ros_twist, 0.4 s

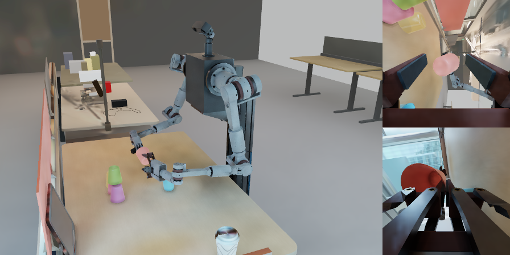R 427 -21 145, 3 99 -14, -16 -13 -98, 2. L 455 87 181, 26 -96 -8, -7 -10 99, 71. Base. Head 0 50. Camera 806 1665 956, -34 -87 -34, -93 37 0

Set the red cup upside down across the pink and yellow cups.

right_twist: {linear: {x: 0.003, y: 0.015, z: 0.001}, angular: {x: 0.15, y: 0.02, z: 0.00}}
right_gripper: {position: 0.000}
left_twist: {linear: {x: -0.014, y: 0.002, z: 0.000}, angular: {x: -0.15, y: 0.05, z: 0.07}}
left_gripper: {position: 0.072}
cmd_vel: {linear: {x: 0.000, y: 0.000}, angular: {z: 0.000}}
head: {pan: 0.00, tilt: 0.00}
